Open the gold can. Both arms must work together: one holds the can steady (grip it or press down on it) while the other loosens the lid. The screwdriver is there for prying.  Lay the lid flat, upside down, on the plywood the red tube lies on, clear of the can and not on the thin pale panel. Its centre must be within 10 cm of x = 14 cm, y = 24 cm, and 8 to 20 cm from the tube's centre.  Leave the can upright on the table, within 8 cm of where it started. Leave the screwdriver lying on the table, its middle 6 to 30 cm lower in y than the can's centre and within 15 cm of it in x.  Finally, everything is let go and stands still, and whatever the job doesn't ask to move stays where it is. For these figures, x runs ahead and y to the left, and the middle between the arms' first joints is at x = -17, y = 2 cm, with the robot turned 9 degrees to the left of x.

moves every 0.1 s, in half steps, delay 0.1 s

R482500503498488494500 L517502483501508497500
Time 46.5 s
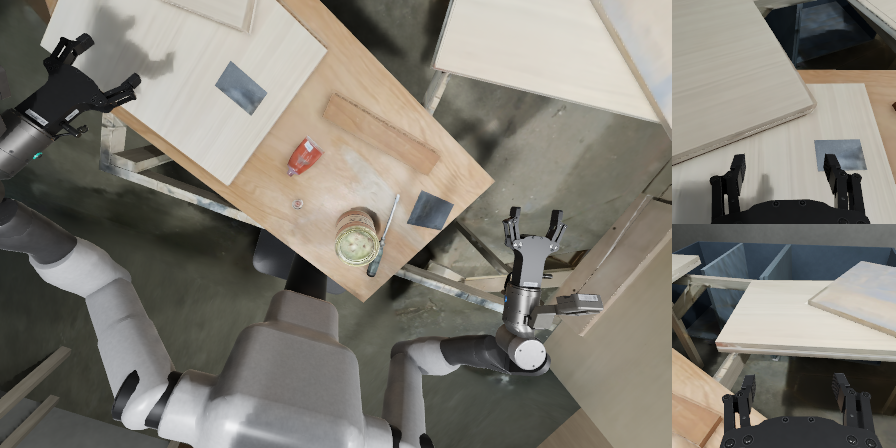C611 R591630209508526596600501492072e548654090 L412628272555557562575500434073e372635164

R465500505494478490500 L533506464500514496500
R440504506490460485500 L557514437501526491488
R419508508488448479500 L573516418502534489488e483502446
R412516500485446478495 L579520409502536489484e479498441
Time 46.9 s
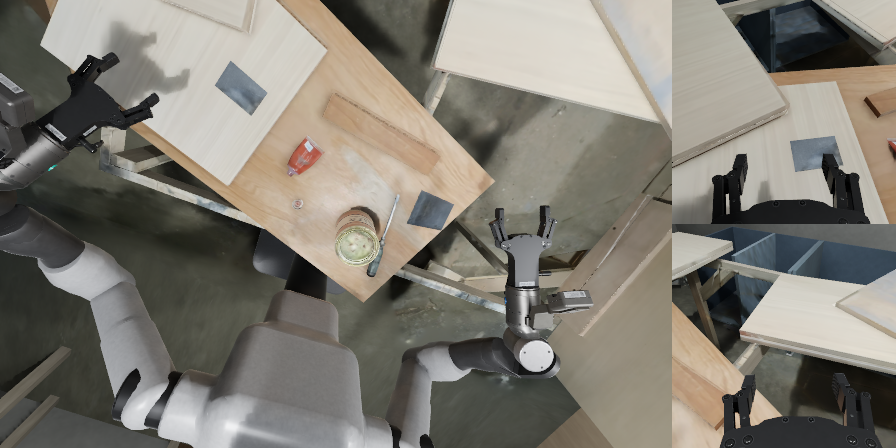C611 R581630210490531595599493513072e556650088 L422629263566552554565498424066e372637160

R408518495483444479495 L572526410502534493490
R409518486483444479494 L576522408501534491486
R410518479485444478500 L579518409500536489490
R411516470489444478495 L582520408500536489486e484488463
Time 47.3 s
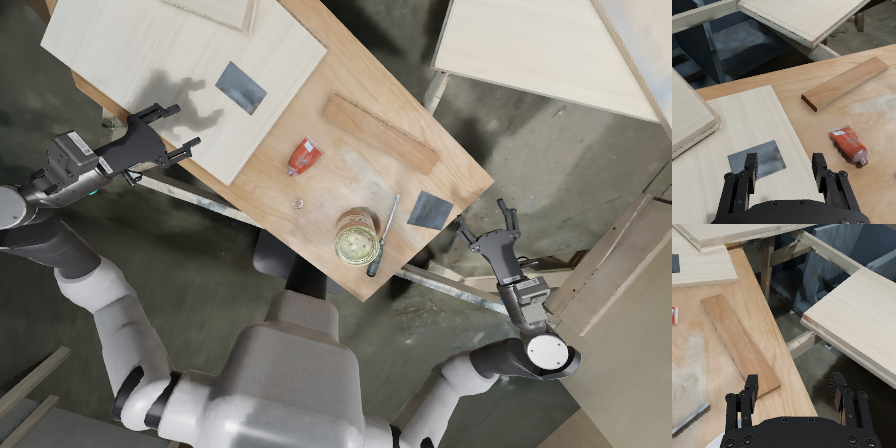C611 R560634207457546577580481556066e573638087 L439632243582546534540496408046e370637150

R415512464491444478500 L580520409502536489491e476480466
R420510454496442478495e568422504 L578526408501536491486
R426508447498442479500e565416501 L578522408501536491490
R435514433498444479500 L582518406500538489486e487486494
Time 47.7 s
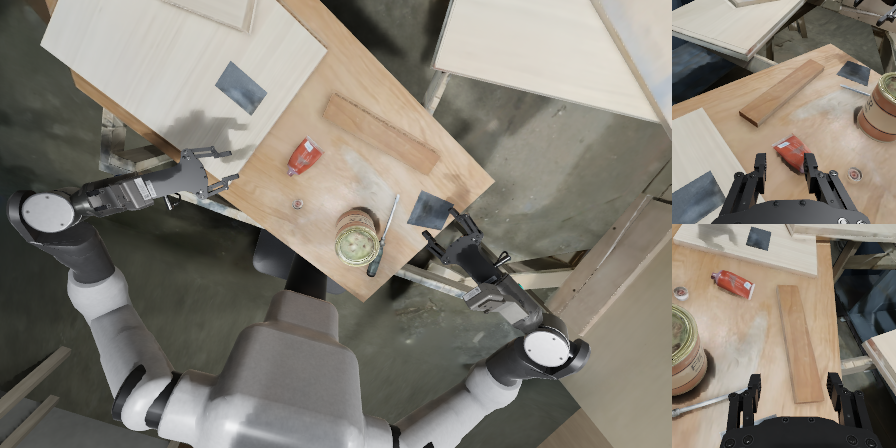C611 R543636198437557554547473584061e584627088 L455636225592538513515496401030e368636146

R432512423500442483500 L582516406500538489491e480478503
R431508411505438490495e523456500 L578524408501536491486
R433508406504438494495e526448494 L579520405502536489490
R439516397503440497494 L579516409502536489489e494488534
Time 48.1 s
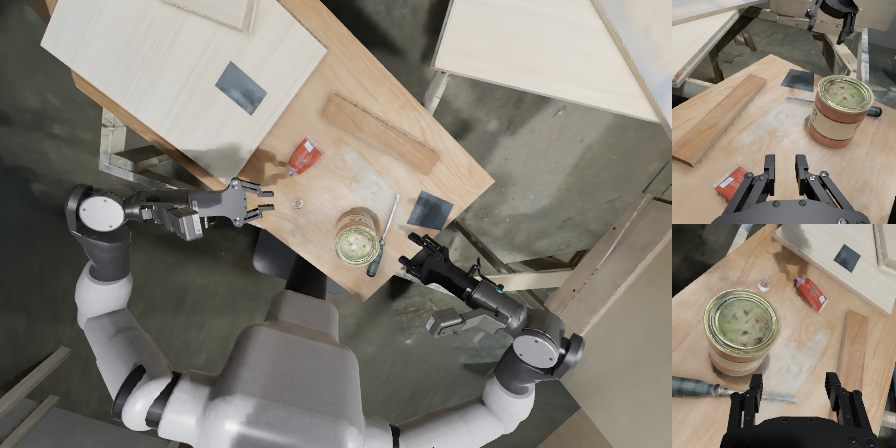C611 R530638181425561525505468595057e591616089 L471639206595531489489497401014e366634148

R435516394504438500500 L579512411500536489494e492486546
R435524399505438502495e523442510 L574518420502530493495
R435530403507440502500 L571516429502522493500
R440542418509442495495 L571512440500514496496e520516524
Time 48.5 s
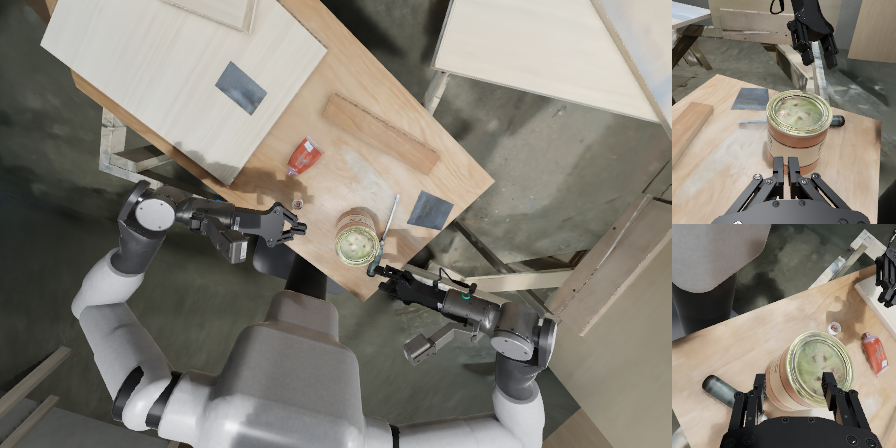C611 R518641163420560497470464588052e595608091 L484642192592526472471499404004e367635153

R447552430512440487500e515482567 L570510447501508497500e519514522
R469560452515444477495 L553510460
R489564466518448469500 L540506470
R514564482520454462500 L520502486
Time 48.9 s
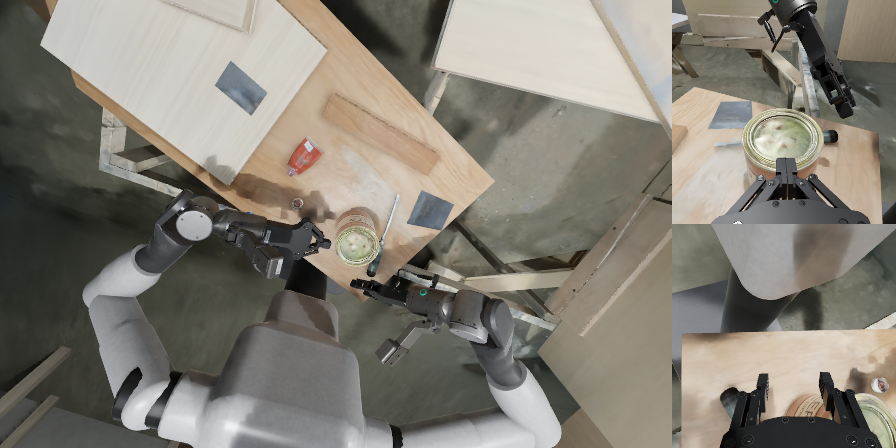C611 R510653151434571474434463566047e597604102 L496644183591525467466500406000e371638157

R531562492522458457500 L508498493
R554558507523462455500
R568552514523464455500
R561538515519472465500
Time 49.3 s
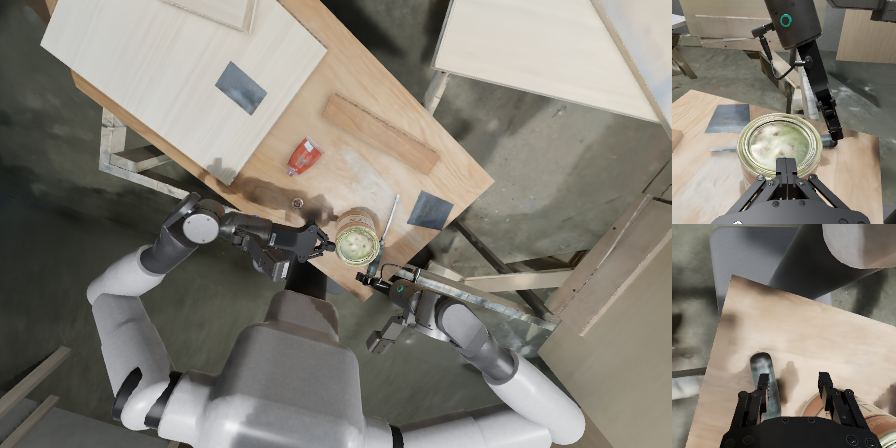C611 R519665151467590473410479538046e598597116 L498644182591524467466500406000e373639157

R547526510513478473500
R523514504508490486500e498476518
R506504498502496495500
hold
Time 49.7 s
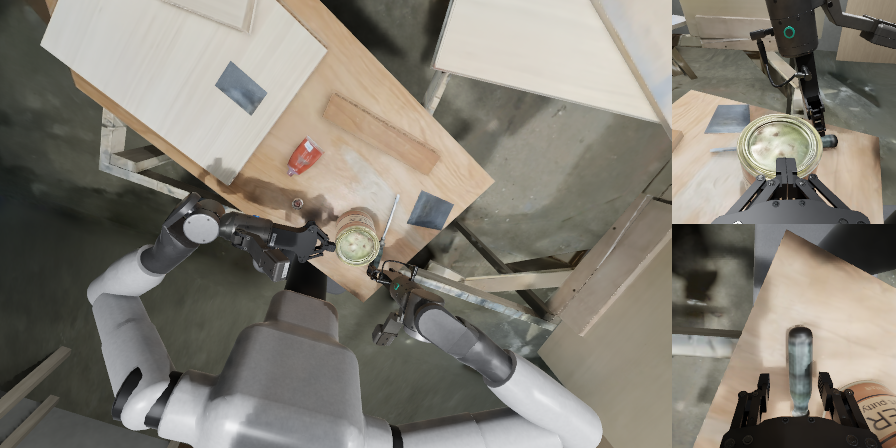C611 R526670153485596477404491526046e597591121 L498644182591524467466500406000e373639157

hold
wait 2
R491514504 L501508502497500493500
R483526507500502500500 L503514503494500485500
R480528503 L503520503491500488500
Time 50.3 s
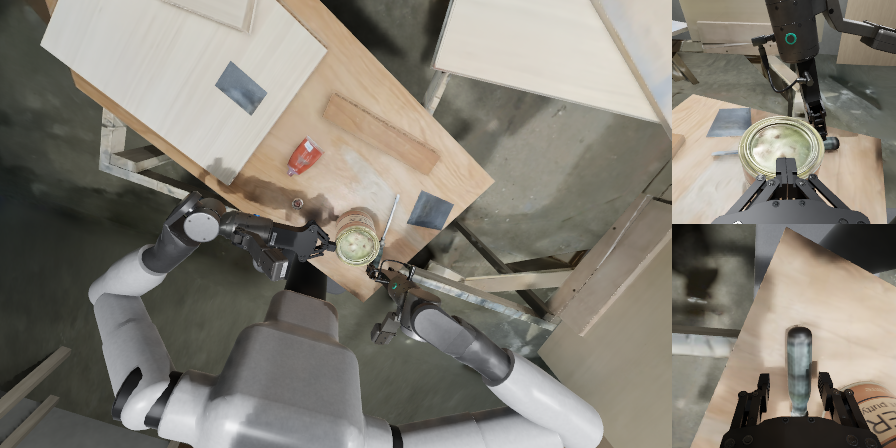C611 R525672154486596478404491525046e597590123 L498644182592521467466501406000e373640156

R488524496e494482524 L503516501493500494500
R495520491e496472519 L502512499
R503516492 L503512497
R499514492 L501510497e493492505
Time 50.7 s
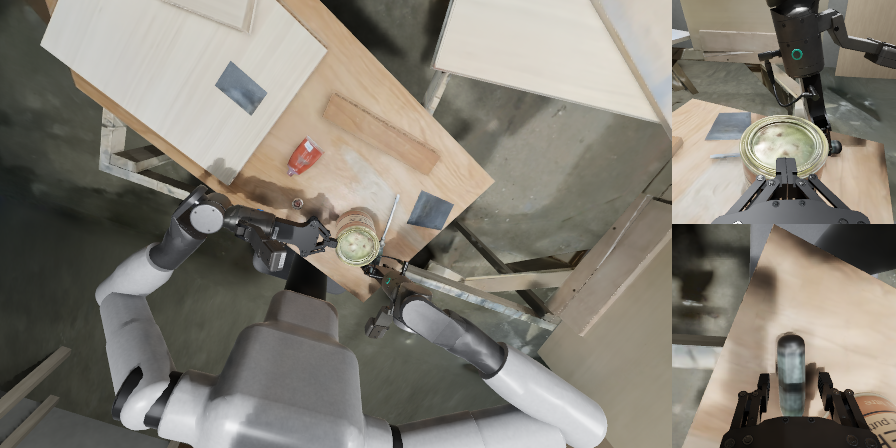C611 R523676153485596478404491526046e596588127 L499647182593516466466500406000e375641155

R497512493 L501508497e492492507
R497506493e496474512 L500506500
R498506494e496468517
R503508497
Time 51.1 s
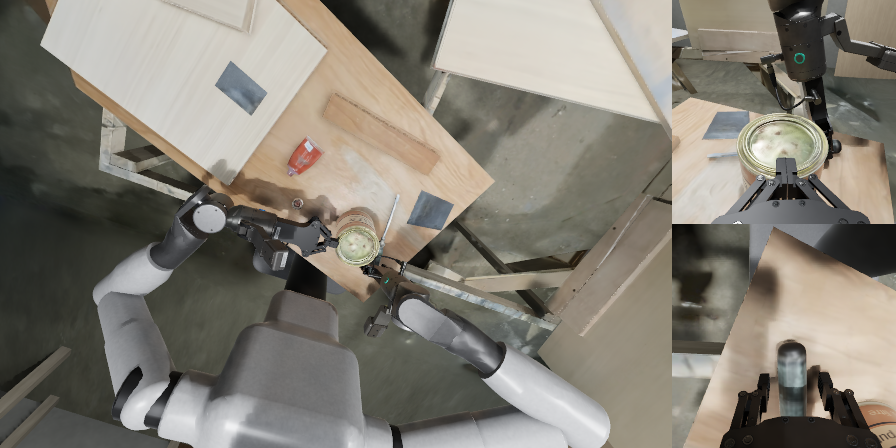C611 R523678152485596478404491526046e596587128 L499648182593516466466499406000e374641155

R500512496
R499508498
R499504498498500501460e495486510
R500502500498500501460e497484510
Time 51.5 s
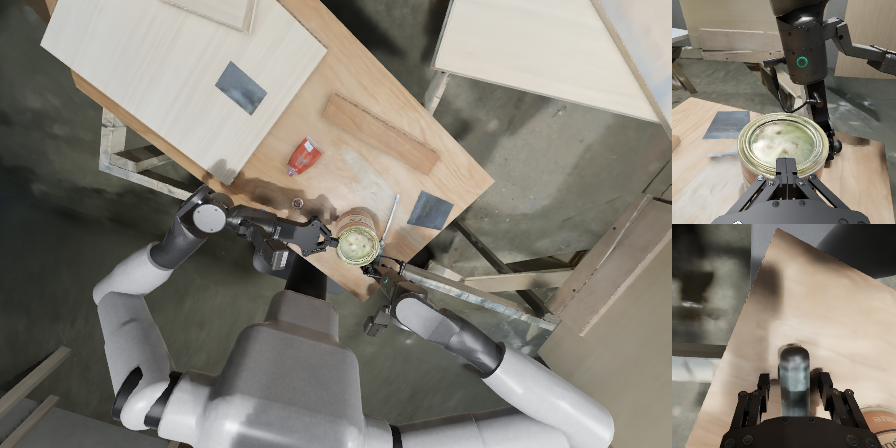C611 R522680151485596478404491526040e595585129 L499648182593516466466499406000e374641155

R503500503500500500466
R501500502500502500473
R501500502500502500473
R501500502500500500473
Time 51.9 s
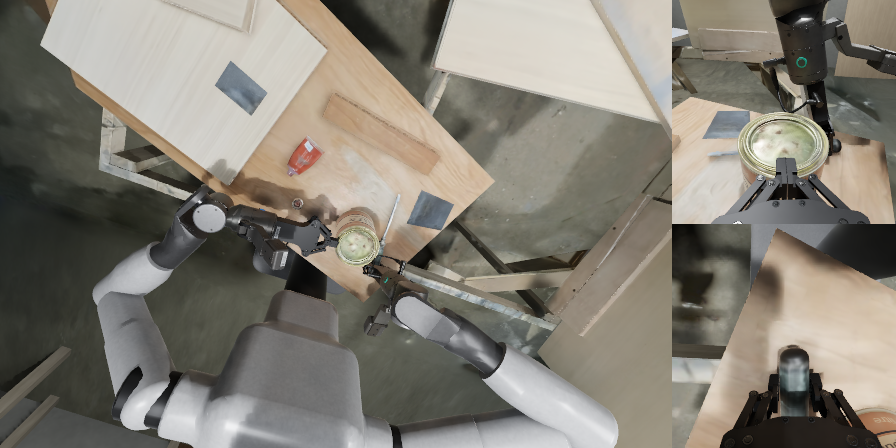C611 R523680151485596477404491526028e595583130 L499648182593516466466499406000e374641155

hold
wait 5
R501484508 L500502500
R505468518 L500504500
R516444537501518502490 L500506500
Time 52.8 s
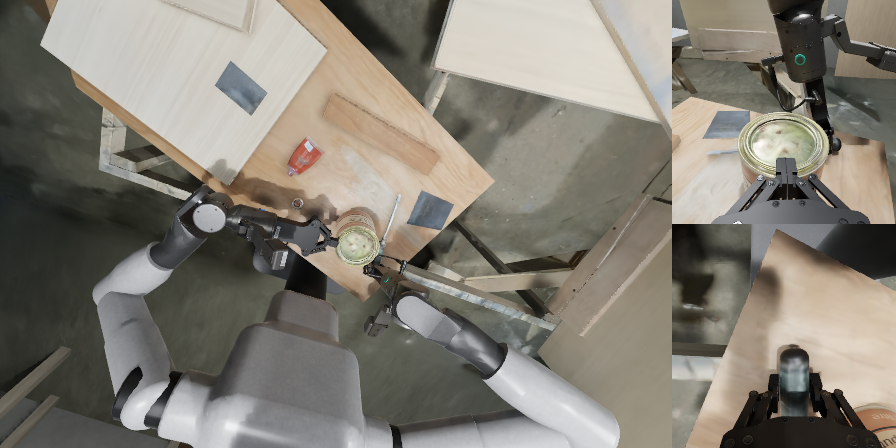C611 R523677152485596476404491526028e595581128 L499649182593516466466499406000e374641155

R526428546501536502490e509454458 L500506500
R533428552501552504490e511458440 L499504498
R534436545500558504490 L499504498
R524438540498560511490 L499504498
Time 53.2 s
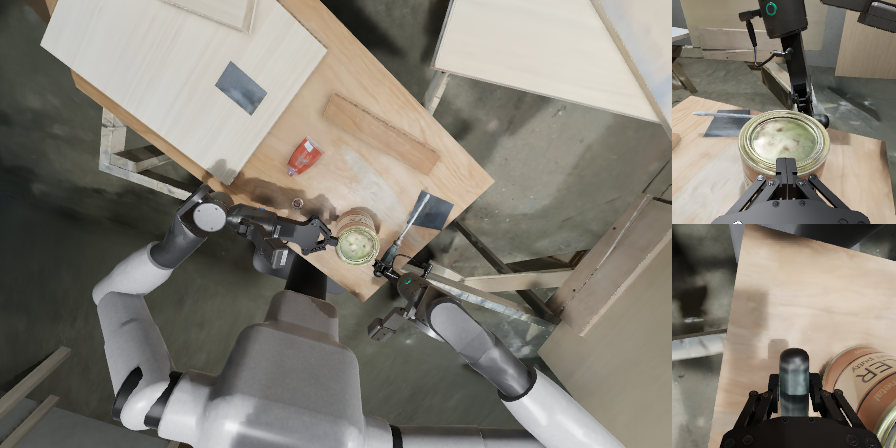C611 R527665160476595481415489552028e597576121 L499649182593516466466500406000e374641155

R511434539498560518490 L499506498
R498430544498558522490 L501506497
R488428546499554526490 L501506497
R473426553503552531490 L501504497e493494505
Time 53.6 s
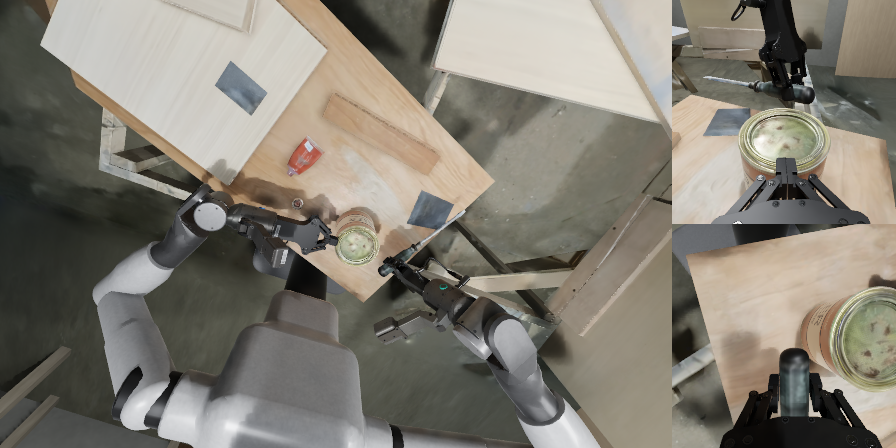C611 R528651167458590492446482582028e599576108 L499650182593516466466500406000e374641155

R465426559503552535490 L499504498e493492505
R455430571504550537490 L497506499
R450434582505550535490 L500506500
R445448590504550533490 L500508500
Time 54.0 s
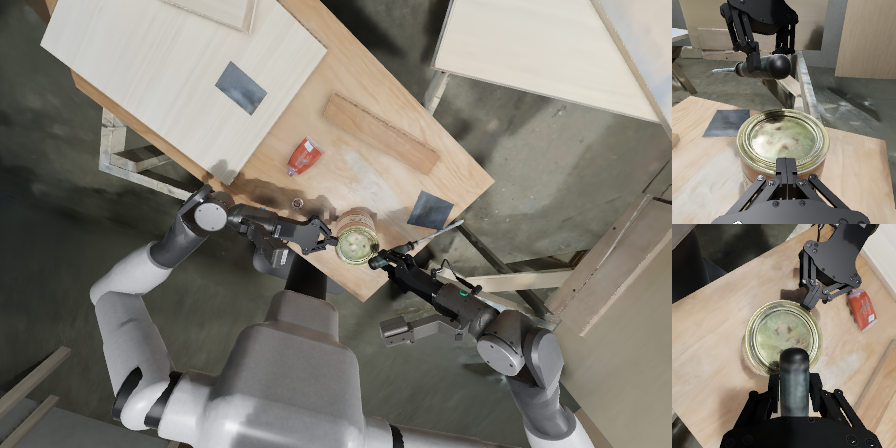C611 R520637181437576514486471595028e599577103 L499650182593515466466500406000e373640156

R438458595505550530490 L500508500
R435474598500552523490 L500510500
R433484599498554518490 L500510500
R430486596495554515490 L498510501
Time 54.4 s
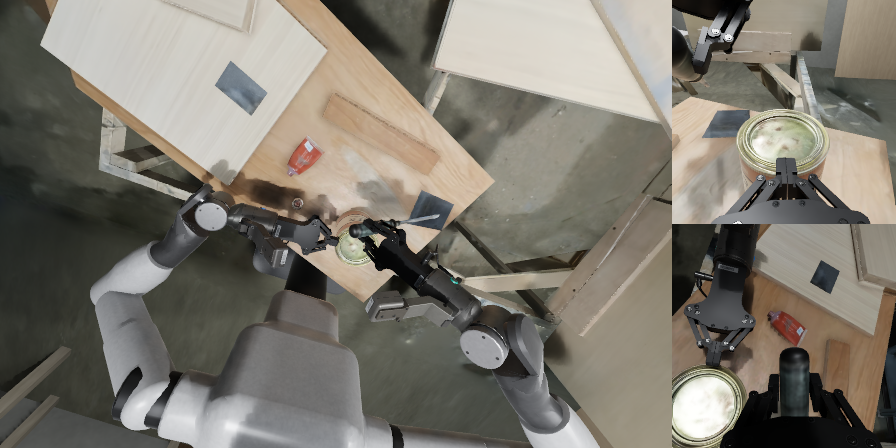C611 R508629203434562543531470590028e598577111 L499650182593515466466500406000e374640156

R428484590494554513490e477516612 L498510501
R430464585497554514490e469526613 L498510501
R432444580499554520490 L498510501
R448440571499554520490 L498510501
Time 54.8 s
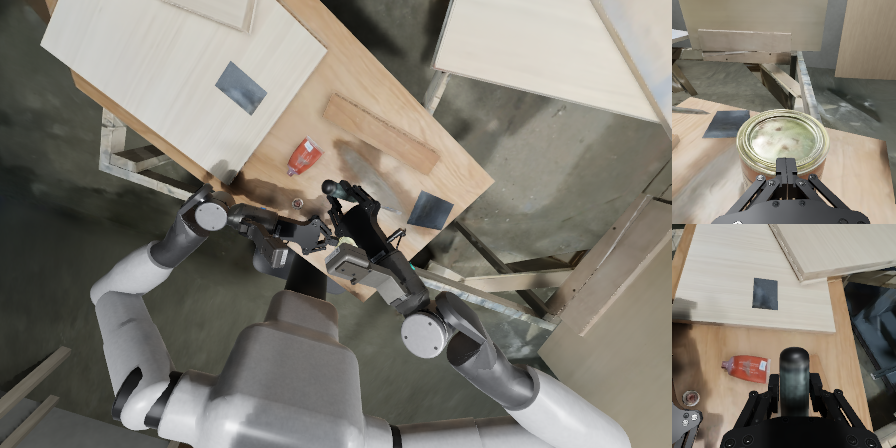C611 R494622224454557568572480566028e592578135 L499650182593515466466500406000e374640156

R459448561496554519490 L498510501
R476470537492554514490 L498510501
R487488516487552511490e440506573 L498510501
R496506495492528507490e471510535 L498510501
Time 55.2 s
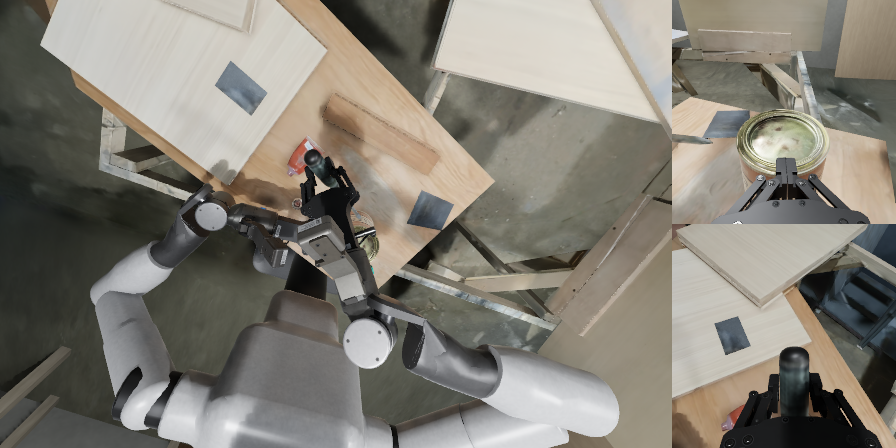C611 R490616232475557578592490537028e583578150 L499650182593515466466500406000e374640156

R496512484497506503490 L498510501
R503510486 L498510501
R500504494 L498510501
L498510501
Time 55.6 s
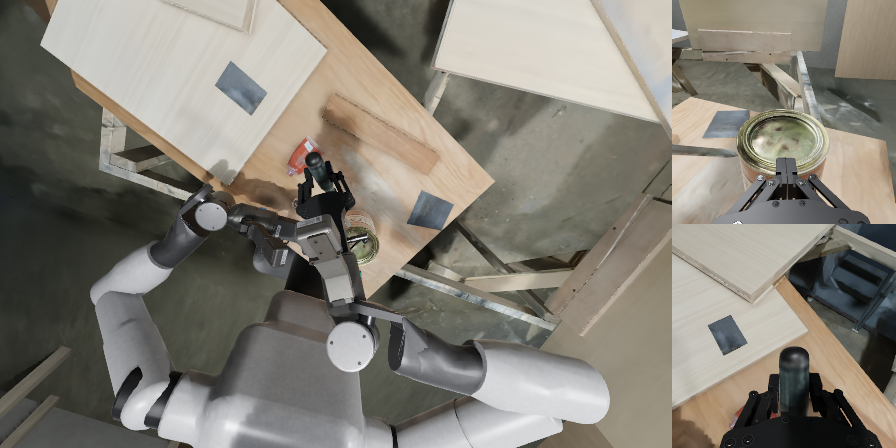C611 R490617231480559578595493530028e580579154 L499650182593515466466500406000e374640156

L498510501
L498510501
L498510501
L498510501
L498510501
R501504491 L498510501
R505508485 L498510501
R505508490 L498510501
R504510494 L498510501
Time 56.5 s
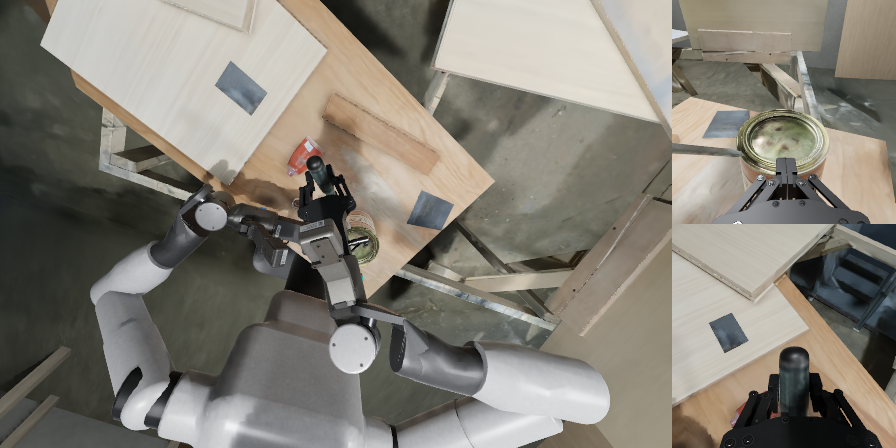C611 R490619229480559578595493530028e581579153 L499650182593515466466500406000e374640156

R502510495e502484495 L498510501
R502512495e500480496 L498510501
R501508497 L498510501
R502508499 L498510501
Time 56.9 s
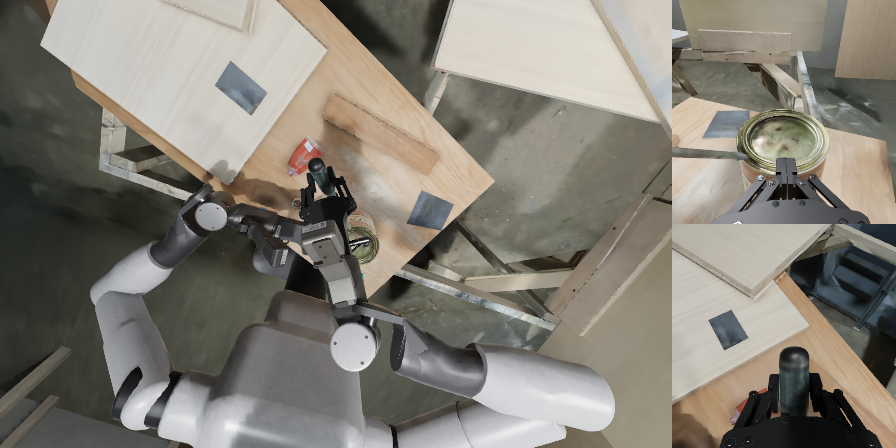C611 R491620228480559578595493530028e581578152 L499650182593515466466500406000e374640156

R501506497 L498510501
R503506497 L498510501
R503506497e500484496 L498510501
R502506495e500480496 L498510501
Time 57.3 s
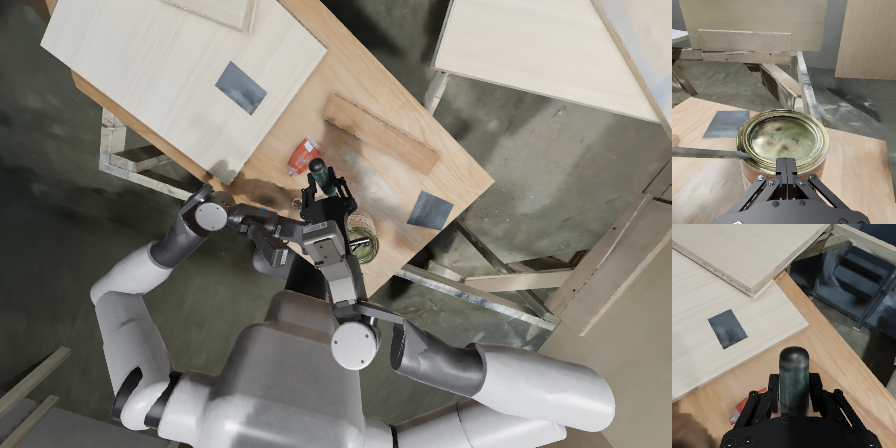C611 R491621228480559578595493530028e581578152 L499650182593514466466500406000e374640156

R502506495 L498510501
R502506495 L498510501
R502506495 L498510501
R500508496 L498510501
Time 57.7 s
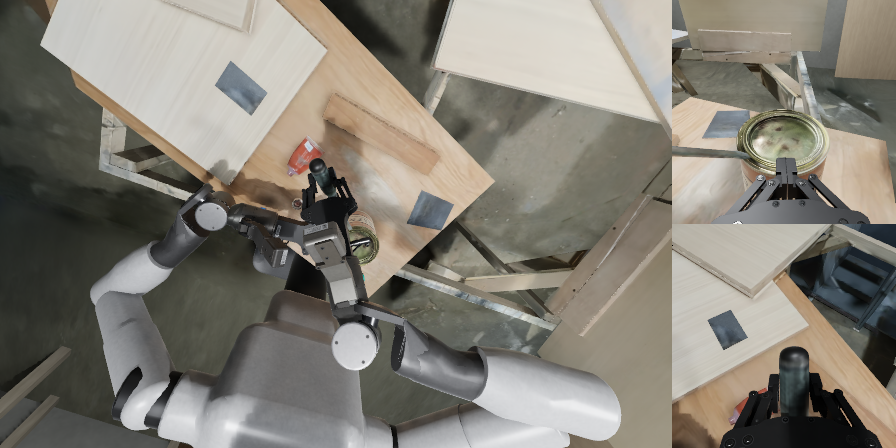C611 R491621228480558579595493530028e581576152 L499650182593514466466500406000e374640156

R500508496 L498510501
R501506497 L498510501
R501506497 L498510501
R501506497 L498510501
R500506496 L498510501
R496516506495500498490 L498510501
R493524516490500495490 L498510501
R490542525484500493490 L498510501
R490552530480498493490 L498510501
R490562530477498492490 L498510501
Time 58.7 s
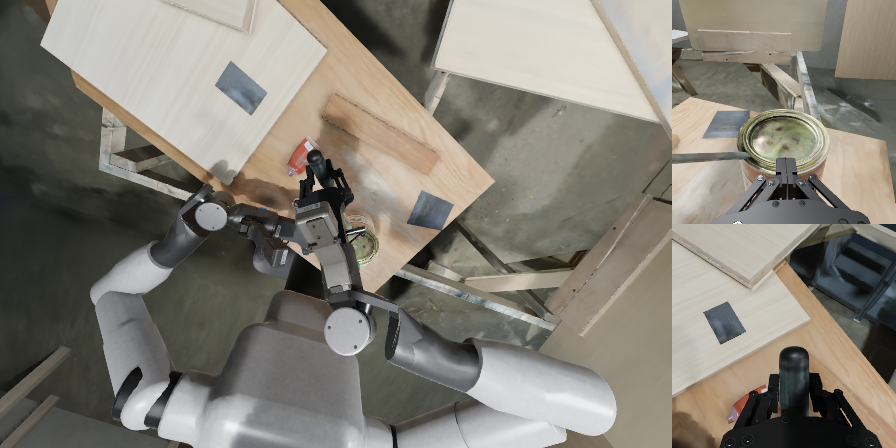C611 R489626231481565574595492531028e578576155 L499650182593514466466500406000e374640156

R493566531477500492490 L498510501
R495570526477500490490 L498510501
R495572521477500490490 L498510501
R497568514479500491490e468534528 L498510501
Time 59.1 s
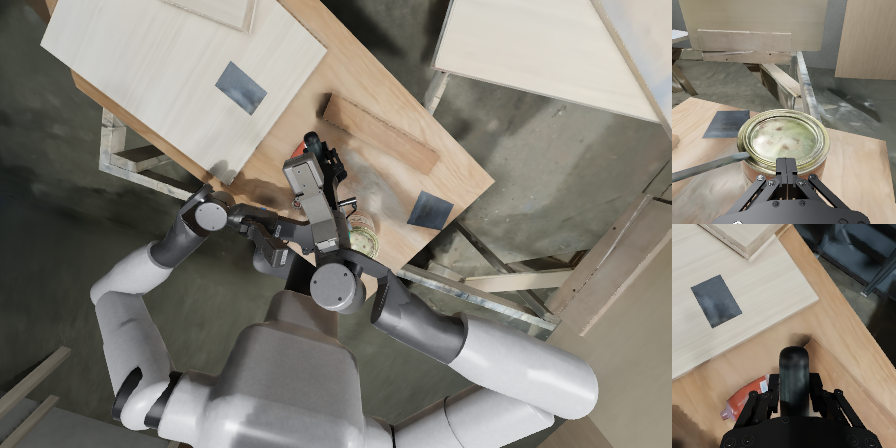C611 R488639236485577563594491533028e571577162 L499650182593514466466500406000e374640156

R500558511483500494490e474538521 L498510501
R498538507488500496490 L498510501
R498528505488500496490 L498510501
R500528504485502495490 L498510501
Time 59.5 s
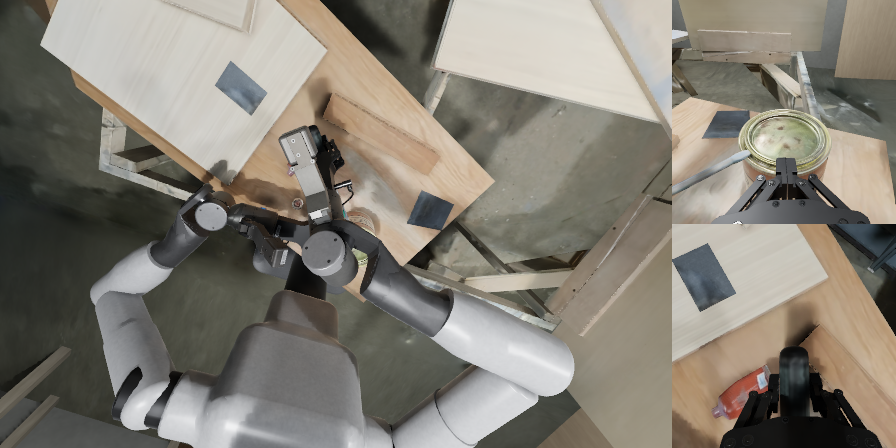C611 R487650237489585552593491535028e565582166 L499650182593514466466500406000e374640156

R500526504485502495490 L498510501
R499520503490500495490e485522510 L498510501
R500510504e493524505 L498510501
R500508504496502500490 L498510501
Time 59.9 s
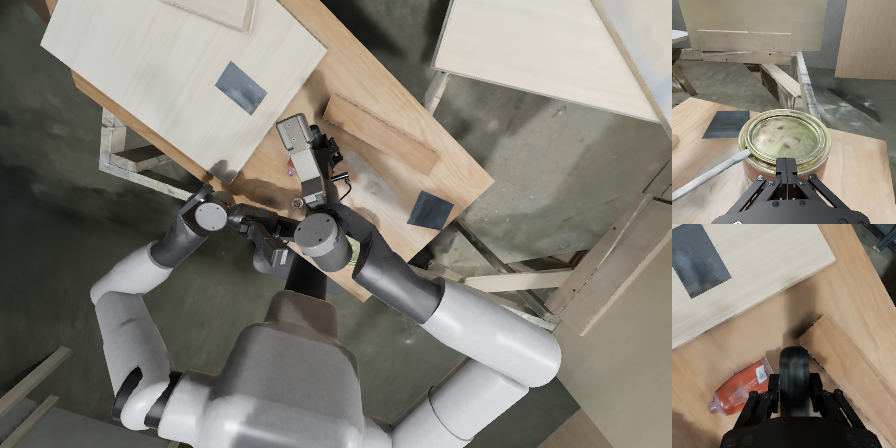C611 R487654237492589545593491536028e562584168 L499650182593514466466500406000e374640156

R500508504494502500490 L498510501
R499512503493500498490 L498510501
R499512503493500498490 L498510501
R499512503495500498490 L498510501
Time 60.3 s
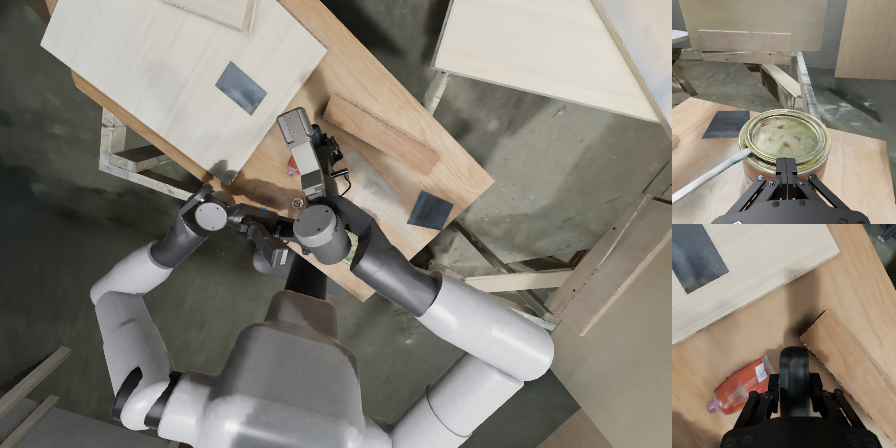C611 R487657237493591541593491536028e560585169 L499650182593514466466500406000e374640156

R500504504 L498510501
Re496512501 L498510501
Re498512501 L498510501
R500498504 L498510501
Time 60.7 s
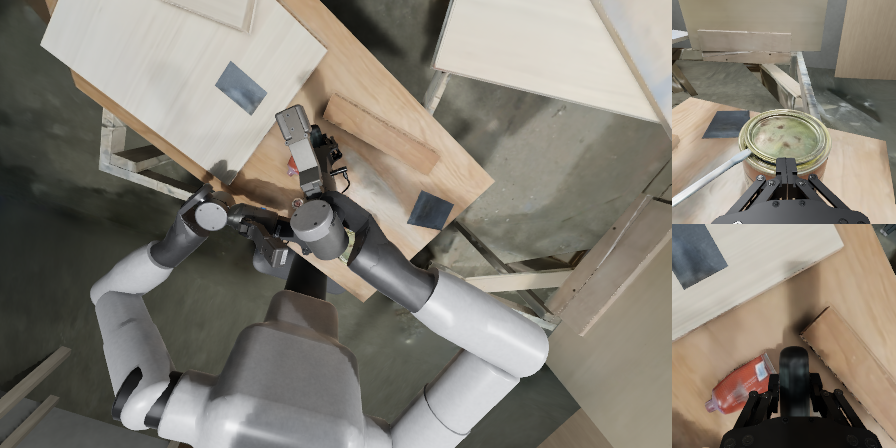C611 R487658237493592539593491536028e559586170 L499650182593514466466500406000e374640156

R502496506 L498510501
R502496506 L498510501
R500498504 L498510501
L498510501
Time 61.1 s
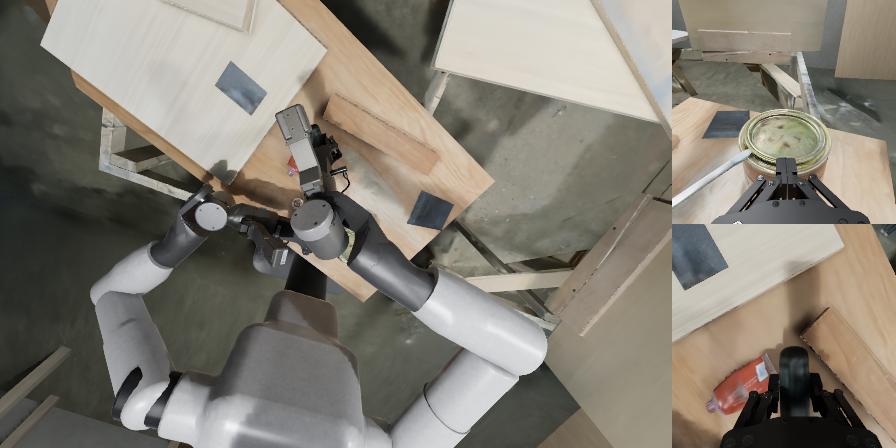C611 R487658237494592539593491536028e559587170 L499650182593514466466500406000e374640156

L498510501
L498510501
L498510501
R499498498 L498510501
R500494496503500501490 L498510501
R500488494 L498510501
R500484496 L498510501
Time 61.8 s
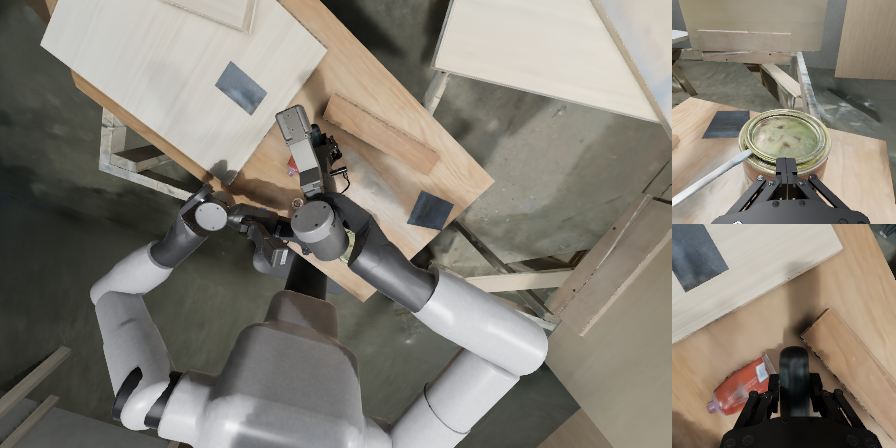C611 R487657237493591540593491536028e560587169 L499650182593514466466500406000e374640156

R502476495 L498510501
R503470492 L498510501
R503466490 L498510501
R505466490 L498510501
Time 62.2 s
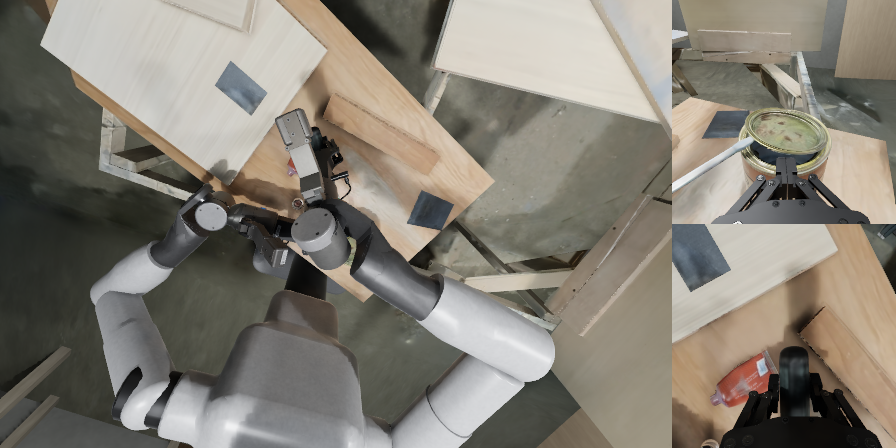C611 R488653236493591540593491535028e561585169 L499650182593514466466500406000e374640156

R505472490 L498510501
R505478490 L498510501
R501488491 L498510501
R501494497e501486497 L498510501
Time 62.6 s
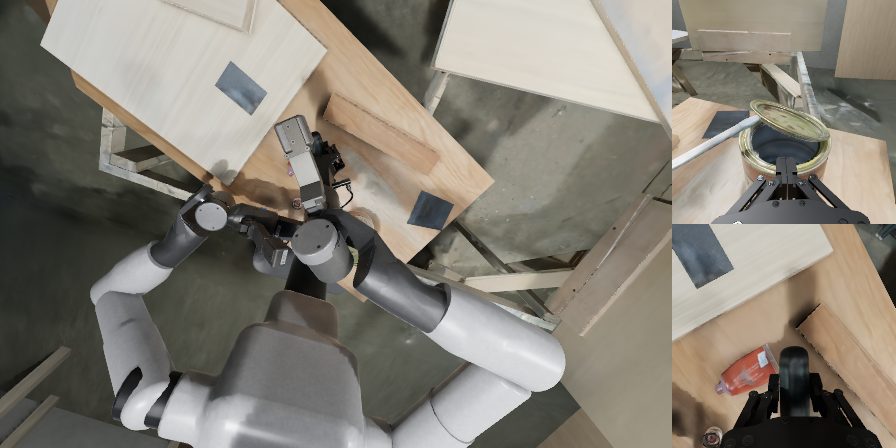C611 R488648234493591541593491536028e562582168 L499650182593514466466500406000e374640156

Re502488499 L498510501
L498510501
L498510501
L498510501
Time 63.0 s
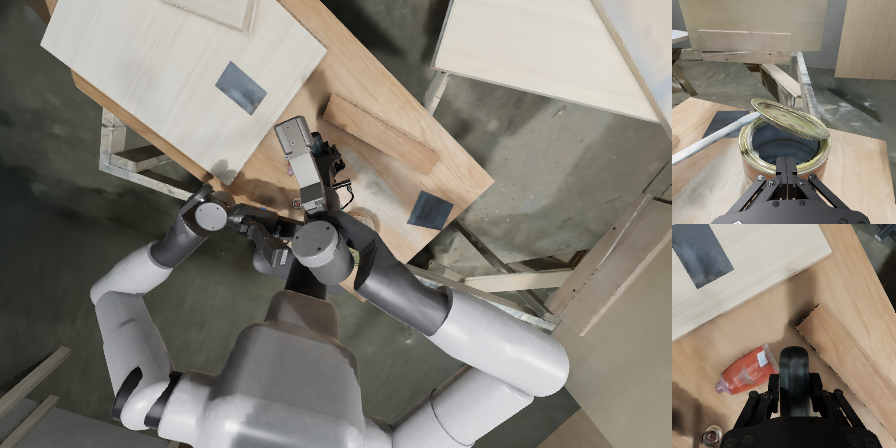C611 R489647234493591541593491536028e562580168 L499650182593514466466500406000e374640156

L498510501
L498510501
L498494501503500501514
L498478501507500502505
L497476499543510490506
L499482496579522478500
L499488496589526476506
